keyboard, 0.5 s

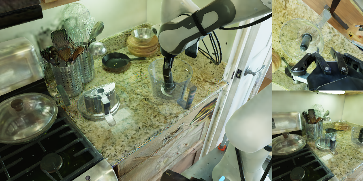R 130 601 789, 3 99 11, -25 12 -96, 44. Camera 797, 0 66 75, 100 0 0

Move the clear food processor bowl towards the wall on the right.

> a1 f35
